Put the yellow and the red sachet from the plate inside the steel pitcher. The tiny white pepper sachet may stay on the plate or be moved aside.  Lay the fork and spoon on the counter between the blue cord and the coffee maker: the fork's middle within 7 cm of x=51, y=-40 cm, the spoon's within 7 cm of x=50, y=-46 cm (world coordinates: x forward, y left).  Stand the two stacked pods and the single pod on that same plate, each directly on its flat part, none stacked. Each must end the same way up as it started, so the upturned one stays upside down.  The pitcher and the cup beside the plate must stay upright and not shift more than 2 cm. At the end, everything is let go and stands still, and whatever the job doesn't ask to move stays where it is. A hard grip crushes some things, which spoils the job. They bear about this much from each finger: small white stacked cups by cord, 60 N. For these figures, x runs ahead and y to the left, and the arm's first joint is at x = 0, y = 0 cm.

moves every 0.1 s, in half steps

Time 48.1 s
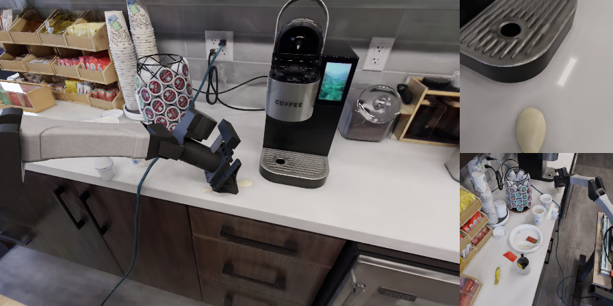C536 R504614363577561519525498403050

R494480512502496500500
R498458514504496496500
R500428516508496492500
R504398518510496488500
R488370520510494488500
R478340524510494488500
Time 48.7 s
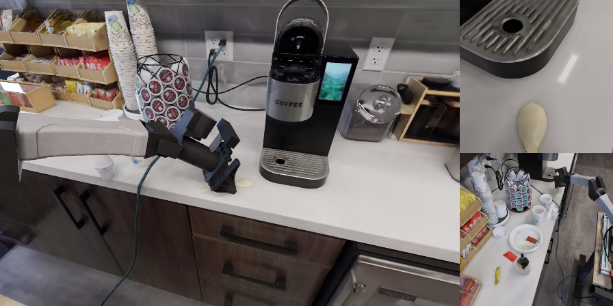C536 R502612363575563519526498403050

R486346524510496486500
R477342530512492486500
R461352529510488490500
R445360527508486494500
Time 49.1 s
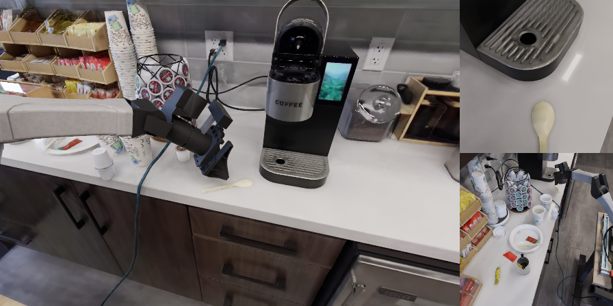C536 R496600365573564522530499405050

R435364529506484496500
R431372531506482496500
R429382529506482498500
R426392525504480500500
